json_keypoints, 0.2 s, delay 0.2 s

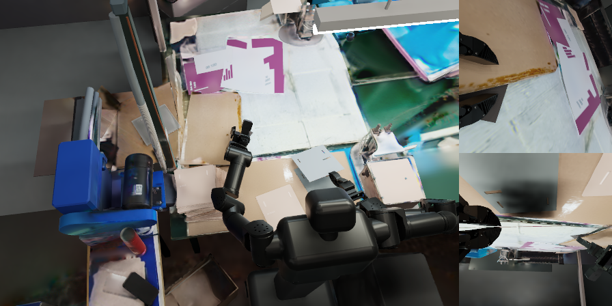R 374 -206 111, 90 24 -36, 35 10 93, 2. L 735 197 28, 80 -9 -59, -29 -92 -26, 50. Camera -310 390 1715, 47 -6 -88, -13 -99 0
{"right": {"points": [266.0, -235.3, 154.3, 370.3, -207.2, 100.9, 377.9, -205.0, 121.4]}, "left": {"points": [639.0, 208.1, 98.9, 725.0, 165.0, 19.1, 745.5, 229.3, 37.1]}}

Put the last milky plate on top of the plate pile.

{"right": {"points": [197.1, -251.8, 122.5, 293.6, -228.1, 54.5, 303.2, -225.7, 71.8]}, "left": {"points": [632.1, 168.4, 87.5, 715.4, 122.7, 6.2, 738.5, 186.3, 24.3]}}
